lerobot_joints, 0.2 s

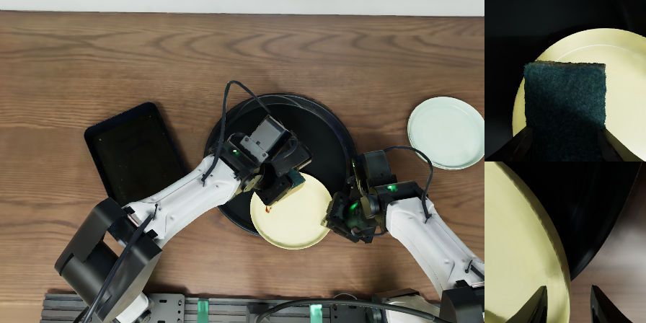R joints 11 79 35 -44 -20 35, 186 -156 44, -2 33 -94, -40 -87 -30, 29. L joints -42 100 64 -31 16 8, 264 -44 88, 9 -44 -89, -81 -56 19, 40. Camera 31 22 915, 32 2 -95, 3 -100 -1
{"right_j1.pos": 10.6, "right_j2.pos": 78.7, "right_j3.pos": 35.1, "right_j4.pos": -43.5, "right_j5.pos": -19.5, "right_j6.pos": 35.0, "right_grip.pos": 30, "left_j1.pos": -41.7, "left_j2.pos": 100.1, "left_j3.pos": 64.2, "left_j4.pos": -31.5, "left_j5.pos": 16.2, "left_j6.pos": 8.3, "left_grip.pos": 42}

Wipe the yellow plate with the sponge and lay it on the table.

{"right_j1.pos": 10.3, "right_j2.pos": 78.8, "right_j3.pos": 35.2, "right_j4.pos": -43.6, "right_j5.pos": -19.6, "right_j6.pos": 34.7, "right_grip.pos": 0, "left_j1.pos": -42.1, "left_j2.pos": 101.7, "left_j3.pos": 61.3, "left_j4.pos": -26.7, "left_j5.pos": 16.0, "left_j6.pos": 7.9, "left_grip.pos": 0}
